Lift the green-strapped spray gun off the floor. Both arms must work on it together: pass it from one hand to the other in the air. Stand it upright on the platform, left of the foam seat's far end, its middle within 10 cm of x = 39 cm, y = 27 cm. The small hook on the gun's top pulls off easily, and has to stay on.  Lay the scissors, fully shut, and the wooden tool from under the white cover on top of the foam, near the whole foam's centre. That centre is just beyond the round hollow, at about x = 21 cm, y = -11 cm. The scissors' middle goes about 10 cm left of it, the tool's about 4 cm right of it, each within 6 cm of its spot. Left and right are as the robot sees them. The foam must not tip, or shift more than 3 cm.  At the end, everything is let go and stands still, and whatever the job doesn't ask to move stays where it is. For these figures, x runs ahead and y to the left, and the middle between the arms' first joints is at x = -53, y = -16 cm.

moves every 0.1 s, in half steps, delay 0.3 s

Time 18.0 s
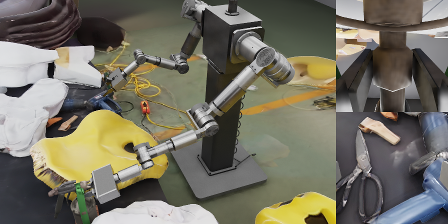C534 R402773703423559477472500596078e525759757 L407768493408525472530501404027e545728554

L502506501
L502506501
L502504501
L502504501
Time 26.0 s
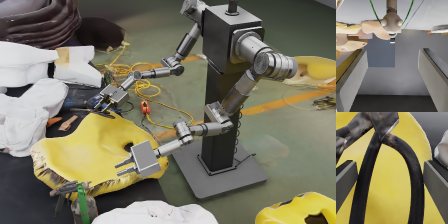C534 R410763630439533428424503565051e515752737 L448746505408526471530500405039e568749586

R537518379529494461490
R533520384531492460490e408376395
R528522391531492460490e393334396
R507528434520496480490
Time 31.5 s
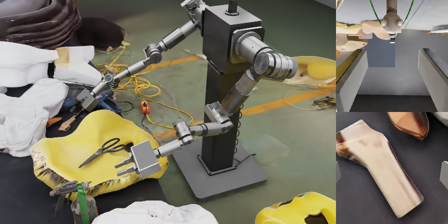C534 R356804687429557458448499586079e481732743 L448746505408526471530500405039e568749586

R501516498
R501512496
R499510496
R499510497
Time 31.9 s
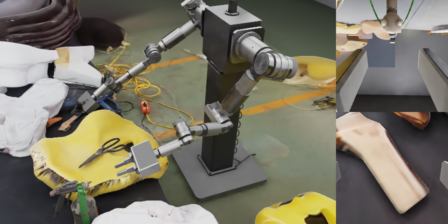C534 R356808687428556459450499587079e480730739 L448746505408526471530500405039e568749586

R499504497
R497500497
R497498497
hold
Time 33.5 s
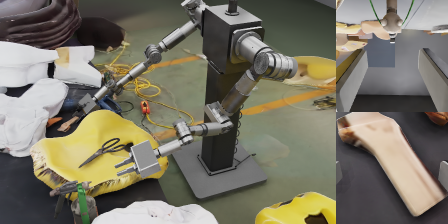C534 R359809682429557459450499586075e482731737 L448746505408526471530500405039e568749586

R517504489501494498500
R516502491500494500495
R519504490500494500500
R519504490501492498495
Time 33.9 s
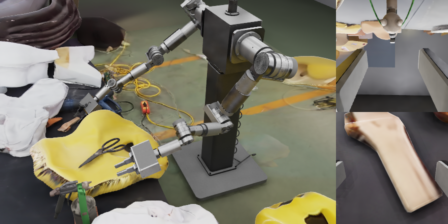C534 R362809681430558457447499585070e485735739 L448746505408526471530500405039e568749586

R517502487501492498495
R517502489501492498495
R517504487501490498500
R511504493
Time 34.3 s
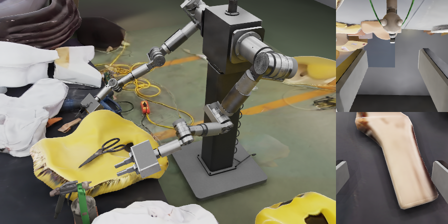C534 R365809679433558454443499582064e487736740 L448746505408526471530500405039e568749586

R504504499
R503504499
hold
hold
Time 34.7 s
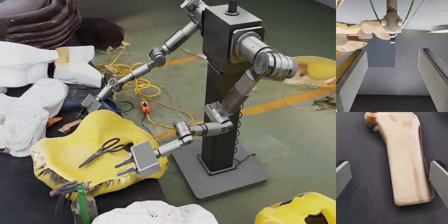C534 R367809677435559451439499579061e488737741 L448746505408526471530500405039e568749586

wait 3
R502496501
R502488501
R495488502500502500500
R487492502
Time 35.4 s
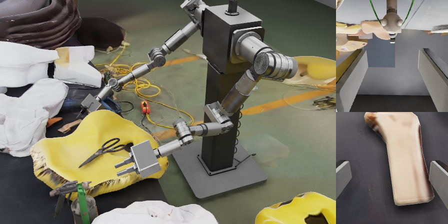C534 R367809677436559451439500579061e488737741 L448746505408526471530500405039e568749586

R492496499
R487496500501502498500
R483502500501504498500
R483498500
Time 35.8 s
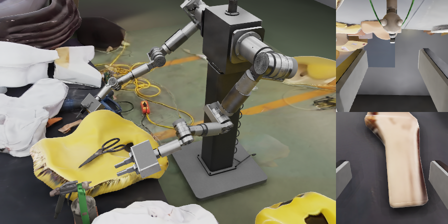C534 R367807676436559451440500580061e487737741 L448746505408526471530500405039e568749586

R486504497
R487510495
R493504495
R498502495
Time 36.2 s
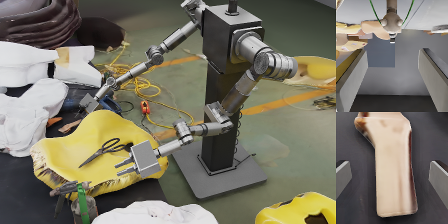C534 R363809678435560453441499581061e483733739 L448746505408526471530500405039e568749586

R499508497
R501508498
R501504498
R501502498500500500460
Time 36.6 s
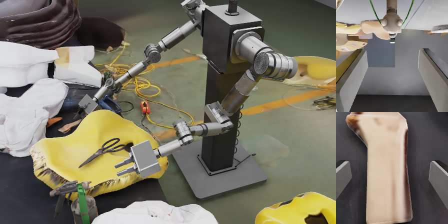C534 R362810677435560453441499581061e480728737 L448746505408526471530500405039e568749586

R499500497500500500460
R498500499500500500460
R498498499498500499460
R501500498500500500460
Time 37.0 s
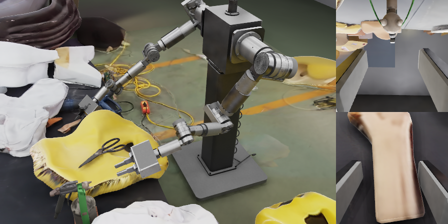C534 R362811677435560453441499581043e478727736 L448746505408526471530500405039e568749586

hold
hold
hold
hold
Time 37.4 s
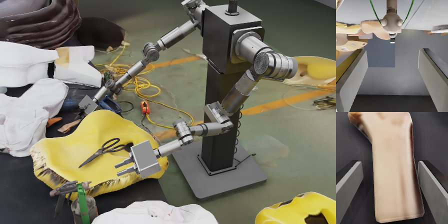C534 R362811677435560453441500581043e478726736 L448746505408526471530500405039e568749586

hold
hold
R500486500
R500472500
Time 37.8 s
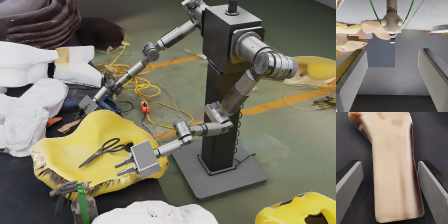C534 R362811677435560453441500581043e479728737 L448746505408526471530500405039e568749586

R503452503501502503490
R500430506
R500404506503504503490
R498384506501510503490
R503376497501510504490
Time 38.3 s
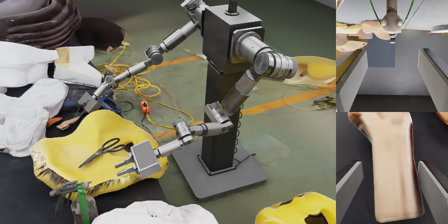C534 R363800676435560453442501582043e485734740 L448746505408526471530500405039e568749586

R510376491501508504490
R541410457501508504490
R571444428499508502490
R591476407500506500490
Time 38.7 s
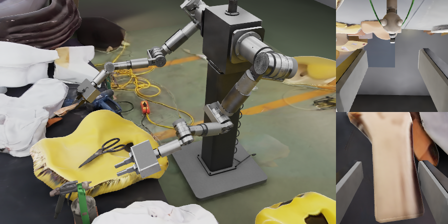C534 R364775676431560459448499586043e490739740 L448746505408526471530500405039e568749586

R594494404499506502490
R597502401499504502490
R597502401500504500490
R593502395498504499490
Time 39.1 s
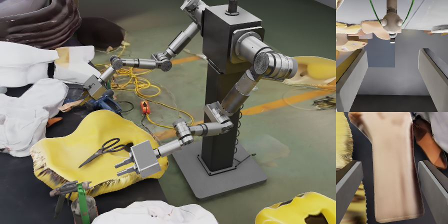C534 R377767663428559464455499589043e498742732 L448746505408526471530500405039e568749586

R587504393498504499490
R577510385498504499490e525482449
R568514380498504499490e505472451
R546516385
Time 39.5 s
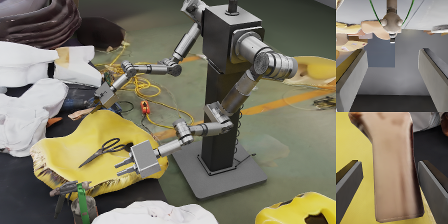C534 R398768641425559468460499592043e512742717 L448746505408526471530500405039e568749586

R533522384501502503490
R520536426
R511546464e476480491
R503544491e475494506
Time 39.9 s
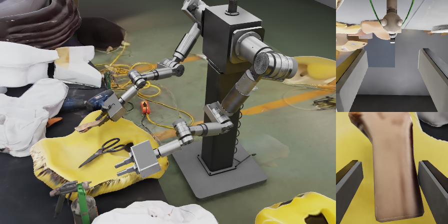C534 R408774617424558471464500593042e514736707 L448746505408526471530500405039e568749586

R495526502
R496512501
hold
hold
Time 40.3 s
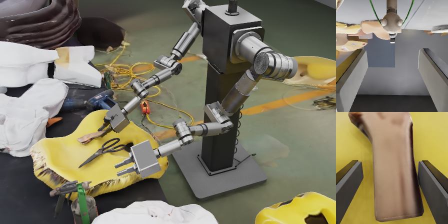C534 R410782612425558470462500593042e511732703 L448746505408526471530500405039e568749586

hold
hold
R500500500500500500514
R502500501500500500514
R500500500500500500509
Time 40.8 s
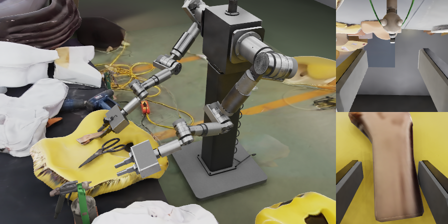C534 R410783612425558470463499593042e510731703 L448746505408526471530500405039e568749586

hold
hold
hold
R500486500
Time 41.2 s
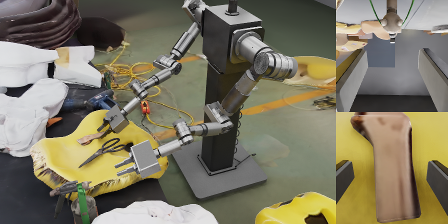C534 R410782612425558470463499593057e510731703 L448746505408526471530500405039e568749586

R500472500
R507456509
R515446516
R537450539e511544546
R557454561e519560566
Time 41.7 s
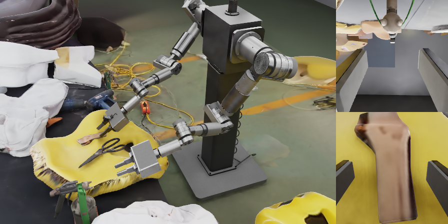C534 R411776612424558470462498592057e511734705 L448746505408526471530500405039e568749586

R563456574
R569458576
R571460574
R571460574e519538560
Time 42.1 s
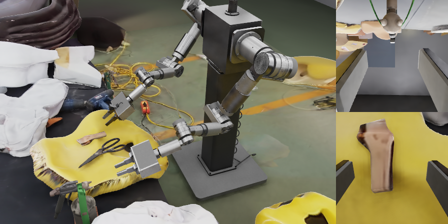C534 R421765624424558470463499593057e516742714 L448746505408526471530500405039e568749586

R552470557e499524551
R530476541
R516490521
R505498504
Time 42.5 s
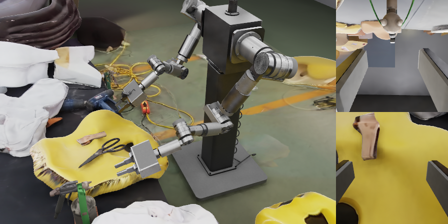C534 R434757637425558470463500593057e522750723 L448746505408526471530500405039e568749586

hold
hold
hold
hold
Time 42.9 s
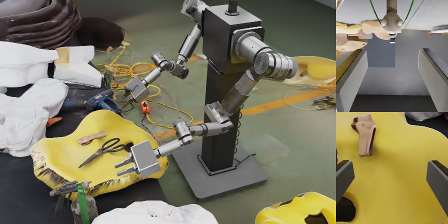C534 R437755641424558470463500593057e522752726 L448746505408526471530500405039e568749586

hold
hold
hold
hold
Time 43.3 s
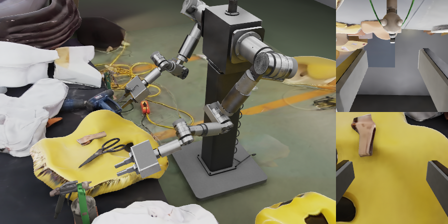C534 R437755641424558470463500593057e522752726 L448746505408526471530500405039e568749586

hold
hold
hold
hold
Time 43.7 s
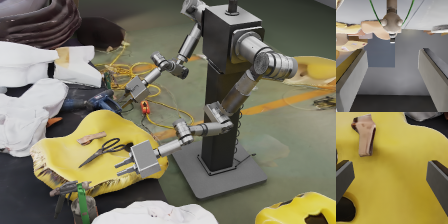C534 R437755641424558470463500593057e522752726 L448746505408526471530500405039e568749586

hold
hold
hold
hold
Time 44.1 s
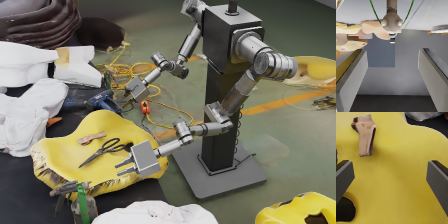C534 R437755641424558470463500593057e522752726 L448746505408526471530500405039e568749586

done
